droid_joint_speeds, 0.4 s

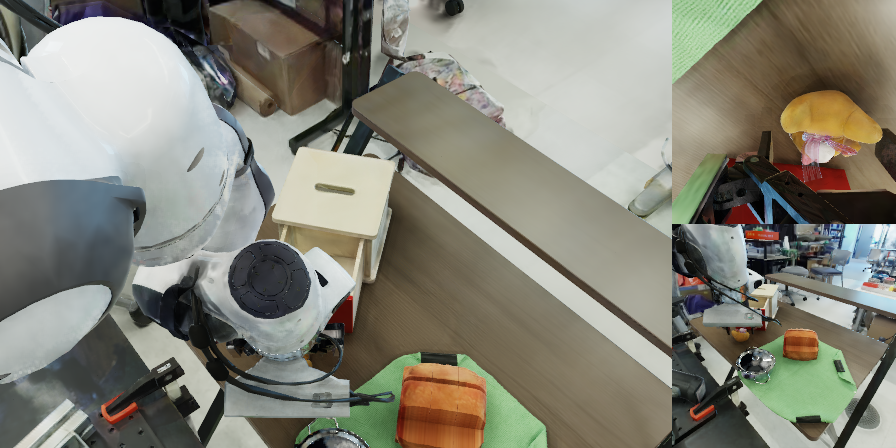R joints -26 35 36 -139 55 184 -108, 490 86 21, 21 30 -93, -82 57 0, 76. Camera 249 -351 817, 39 54 -74, 81 -59 0

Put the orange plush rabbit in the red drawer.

[0.00, 0.00, 0.01, 0.00, 0.00, 0.00, 0.00, 0.59]
